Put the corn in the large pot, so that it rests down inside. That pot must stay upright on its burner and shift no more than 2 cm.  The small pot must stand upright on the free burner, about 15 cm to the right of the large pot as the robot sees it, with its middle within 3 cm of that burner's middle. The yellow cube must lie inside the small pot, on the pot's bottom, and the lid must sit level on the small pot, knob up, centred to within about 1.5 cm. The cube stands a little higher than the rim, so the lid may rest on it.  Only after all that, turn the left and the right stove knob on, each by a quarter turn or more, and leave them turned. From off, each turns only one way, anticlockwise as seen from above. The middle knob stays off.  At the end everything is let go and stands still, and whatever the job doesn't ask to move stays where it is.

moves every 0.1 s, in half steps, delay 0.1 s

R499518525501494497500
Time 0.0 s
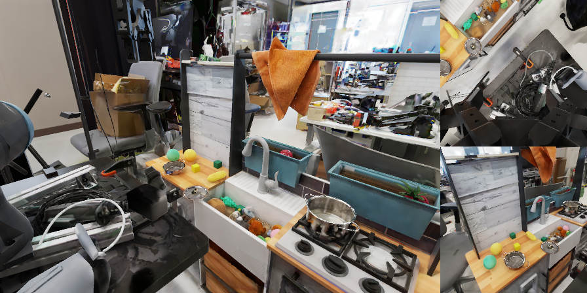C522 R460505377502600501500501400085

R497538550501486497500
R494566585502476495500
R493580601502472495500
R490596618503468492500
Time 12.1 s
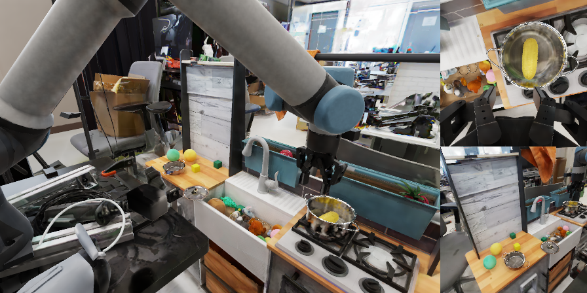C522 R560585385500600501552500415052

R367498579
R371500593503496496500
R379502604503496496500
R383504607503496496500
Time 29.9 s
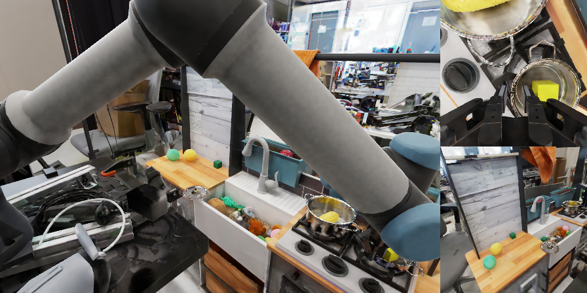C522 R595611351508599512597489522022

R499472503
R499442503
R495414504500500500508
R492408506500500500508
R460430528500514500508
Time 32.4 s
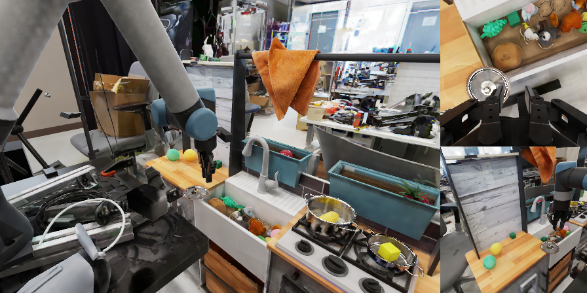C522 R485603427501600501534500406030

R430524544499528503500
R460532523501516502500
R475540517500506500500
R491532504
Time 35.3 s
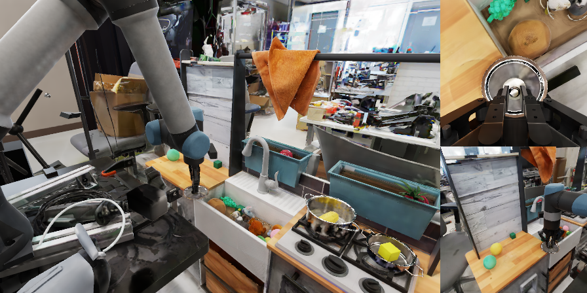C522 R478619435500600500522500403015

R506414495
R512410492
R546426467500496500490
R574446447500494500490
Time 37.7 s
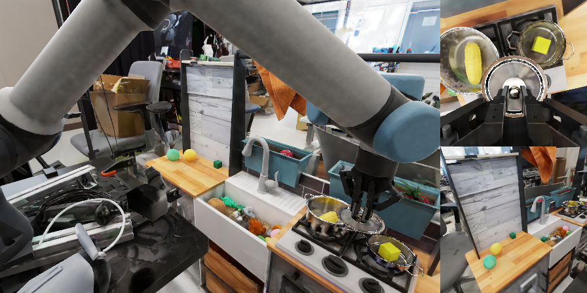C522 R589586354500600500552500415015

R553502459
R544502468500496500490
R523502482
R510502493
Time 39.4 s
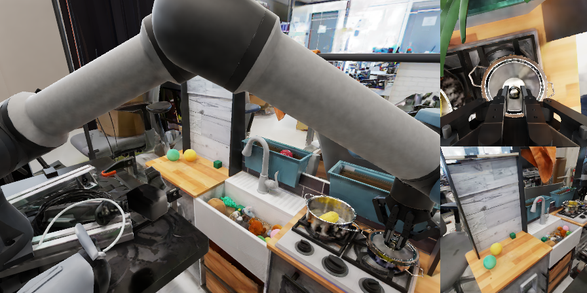C522 R606603353500600500554500416015

R500506504500500500515
R500500504500500500515
R500500504500500500508
hold
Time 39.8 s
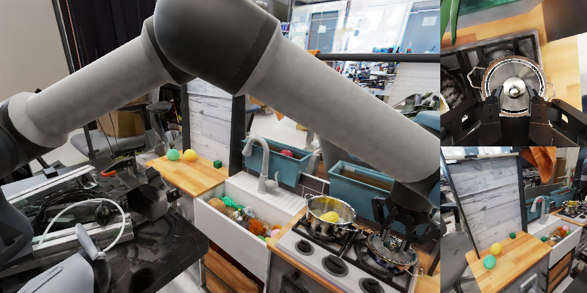C522 R606604353500600500554500416030

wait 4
R500472500
R499442498
R486426498500502500500
R472430498502506499500
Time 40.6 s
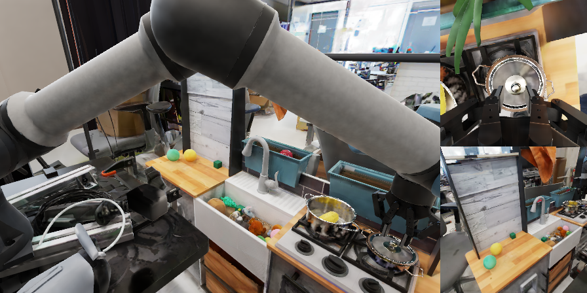C522 R605597353499600500554500416030

R435466494505524497500
R412494491508540494500
R377524493510558493500
R364532499512564492500
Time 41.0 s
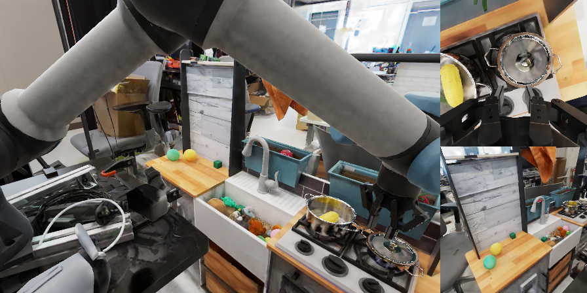C522 R590596353502600504536503407030

R362540517513564494500
R373542532513558494500
R402538545511546495500
R422532546509538496500
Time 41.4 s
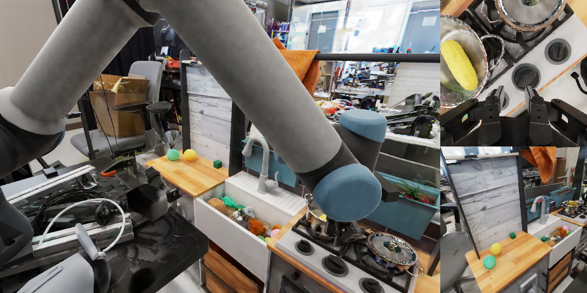C522 R567605357507599510500510400030

R449522542505528496500
R459518535503522496500
R481506520501512497500
R491500509
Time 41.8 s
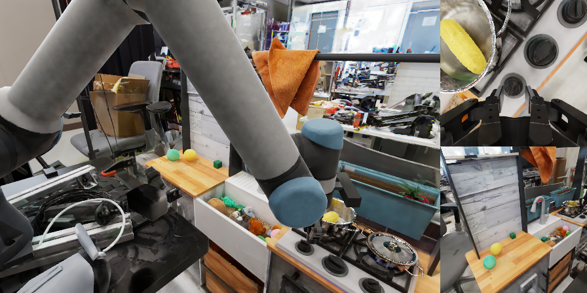C522 R559609364511599511485512402030

R500496500
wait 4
R499510503
R497522504
R498530505
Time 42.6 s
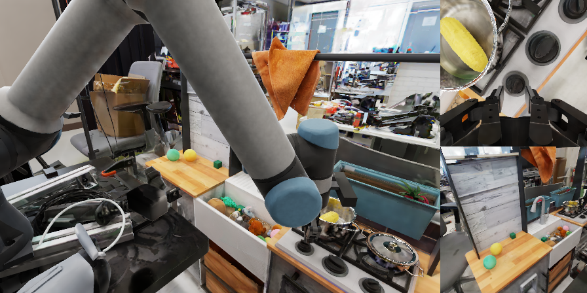C522 R559610365511599511485512402030

R499528503
R499524503
R501520502
R501512502501500502481
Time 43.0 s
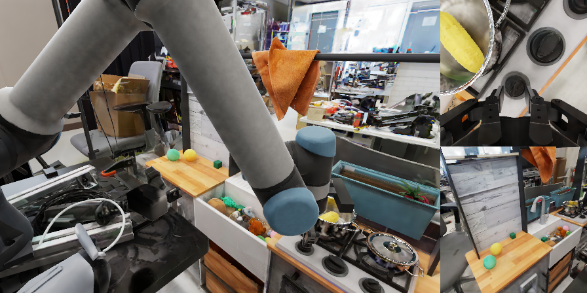C522 R559614365511599511485512402030

R501508502501500502481
R501504502499484498481
R502504499496470495500
R502504499495446494500
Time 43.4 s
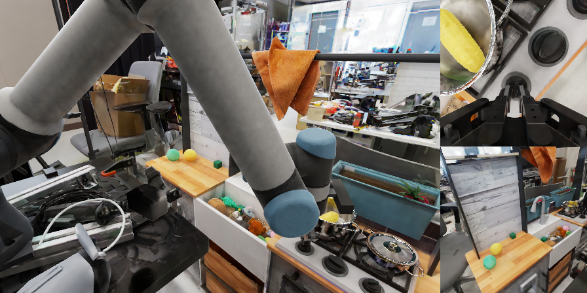C522 R559614365511599511493512401011

R497506499493436495500
R498506501492420493500
R499506498489416492500
R499506498489412492500
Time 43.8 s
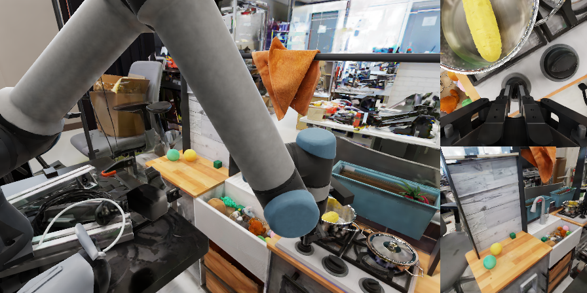C522 R559614365511599512538507408011

R499506498489414492500
R500504500491412491500
R500504500490412489500
R500504500491414491500
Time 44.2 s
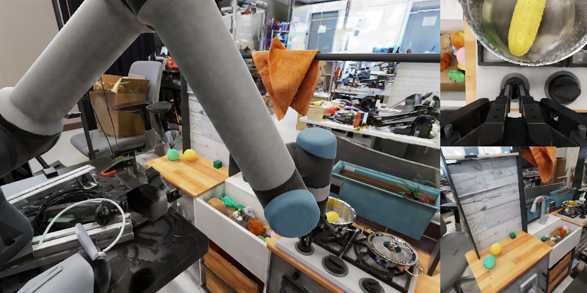C522 R559614365511599512581498441011

R499504498489418492500
R499506498492432493500
R499504498492442493500
R499504498496458495500
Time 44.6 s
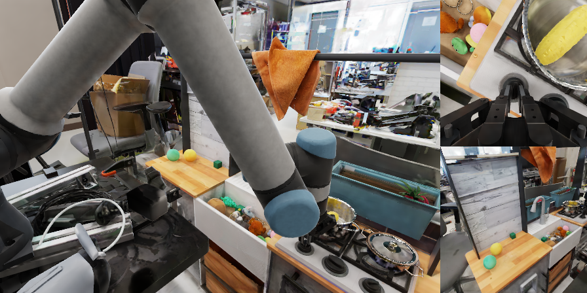C522 R559614365511599511598491482011

R499504498496466497500
R499504498497484499509
R500504500498492501509
R499504498500500500509
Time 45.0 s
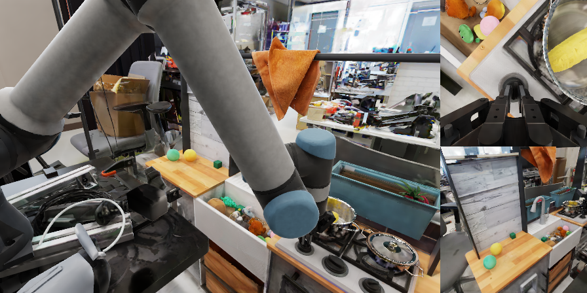C522 R559614365511599511599489497019

hold
hold
hold
hold
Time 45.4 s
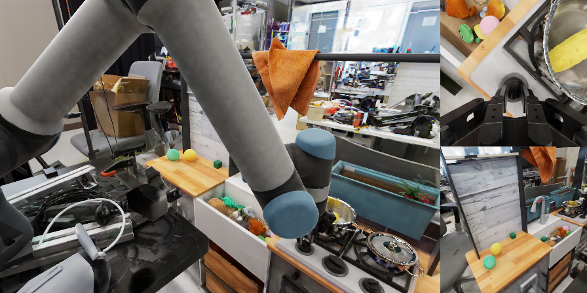C522 R559615365511599511599489497020

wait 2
R502472499500500500508
R500442500500500500508
R508432494500506500508
R514446487501514502500
R529474473500534504500
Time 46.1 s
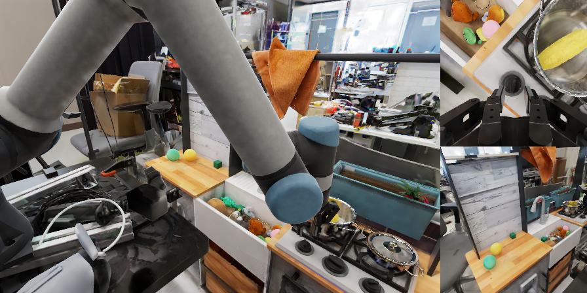C522 R560606364511599511599490494028

R537488462501548506500
R550502452501566506500
R554506445502572508500
R558508441503576510500
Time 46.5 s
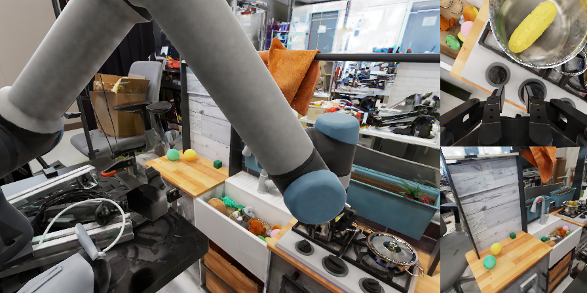C522 R568605357510599508591494459028

R557510439501576511500
R559510438501576511500
R561512438500576509500
R558512441502570508500
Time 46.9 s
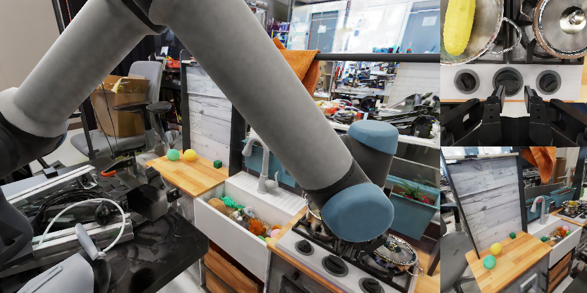C522 R578607346506600505563500422028

R552512446502564508500
R540508459501550506500
R531506467501540506500
R516504481501520502500
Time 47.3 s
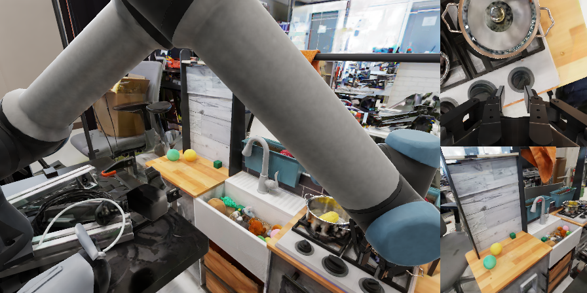C522 R586608338504600504533502406028

R506502490501510502500
hold
hold
hold
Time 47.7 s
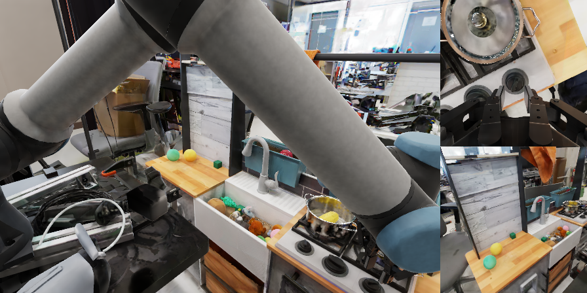C522 R587609337503600504529503404028

hold
R502512499
R502524499
R502530499
R502526499
R502520499
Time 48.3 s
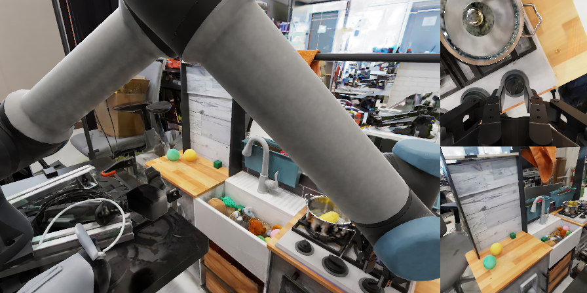C522 R587613337503600504529503404028

R502518499
R500510500500500500483
R500504500500500500483
R500500500499482498484
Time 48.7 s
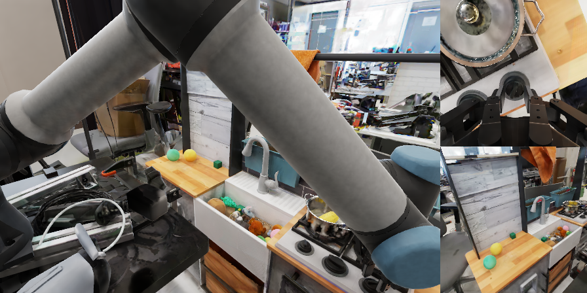C522 R587615337503600504529503404013

R500500500499466498500
R500500500496442497500
R500500500496430497500
R500500500496416497500
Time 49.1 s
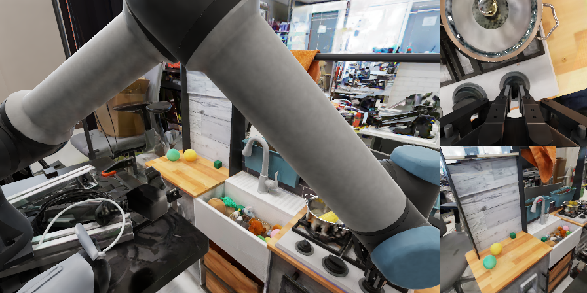C522 R587615337504600504556501417011

R500500500496410497500
R500500500496406497500
R500500500496406497500
R500500500496406497500
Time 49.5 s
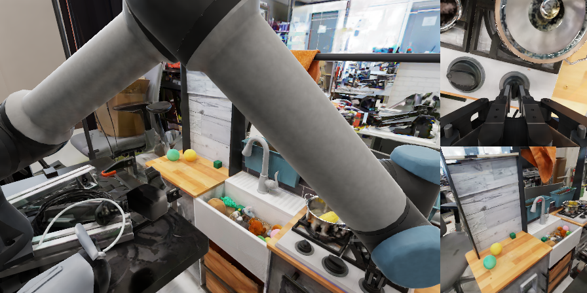C522 R587615337503600503592498461011

R500500500498408496500
R500502500498410496500
R498502501496412497500
R498502501496424497500
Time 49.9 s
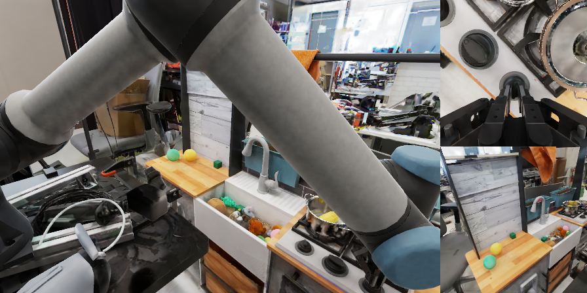C522 R588615337504600504599496517011

R498502501496436497500
R498502501499454498500
R498502501499464498500
R498502501500482500509
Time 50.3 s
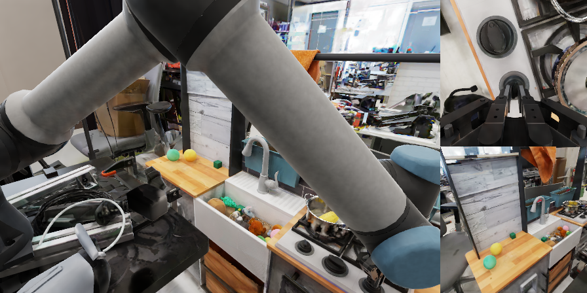C522 R588615337504600504587495548011

R498502501500492500509
R496500502501500502508
hold
hold
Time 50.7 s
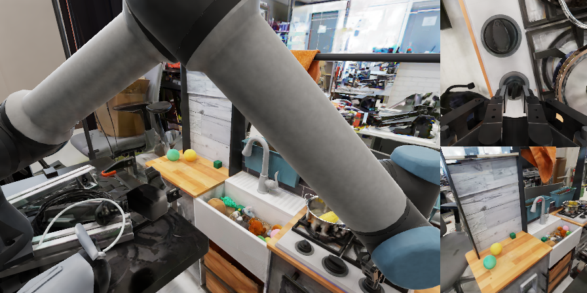C522 R587615337503600504586495551020

hold
hold
R500470500500500500540
R500440500500500500540
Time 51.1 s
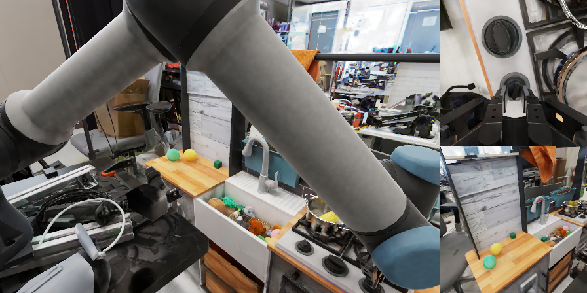C522 R587614337503600504586495551020

R485404501505500506539
R470390501511500513527
R461392501514500515515
R464402499513500514500
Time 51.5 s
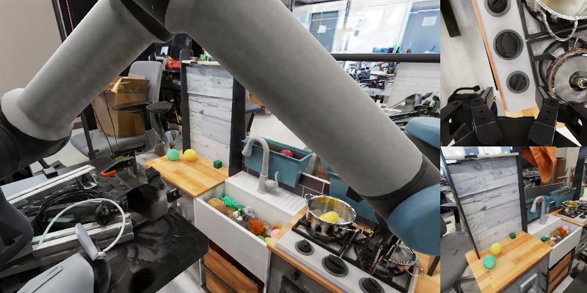C522 R583597337497600509586498551060

R471424500510498511500
R476436500509498509500
R488464499504500505500
R496480497
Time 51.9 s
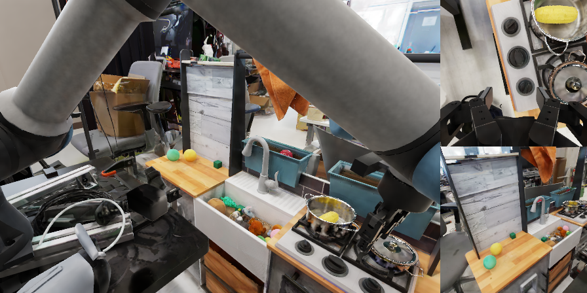C522 R578586337491598515586500551060

R502494499
R502494499
R502494499
R502496499
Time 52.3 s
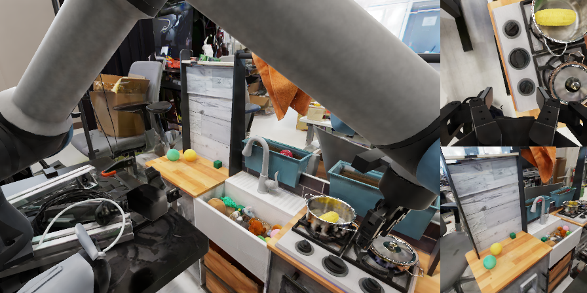C522 R578585337491598515586500551060

hold
hold
hold
hold
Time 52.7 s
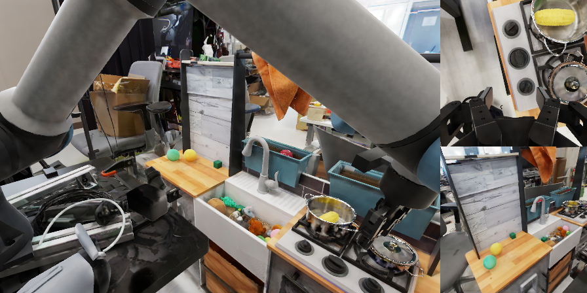C522 R579585337491599515586500551060

hold
hold
hold
hold
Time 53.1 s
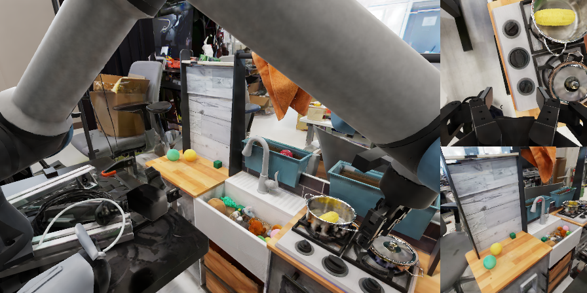C522 R579585337491599515586500551060

hold
hold
hold
hold
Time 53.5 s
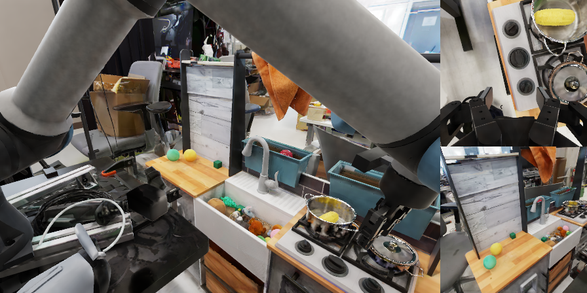C522 R579585337491599515586500551060

done
